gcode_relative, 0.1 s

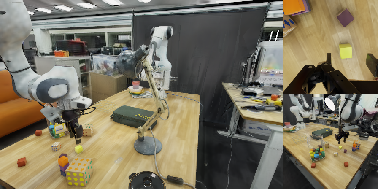R 502 63 81, 0 1 -100, 23 97 1, 62. Camera 155 -488 490, 83 46 -30, 49 -87 2

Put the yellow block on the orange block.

G91 G1 X1.4 Y0.7 Z-1.9 A0.1 B0.0 C0.7 S61.3
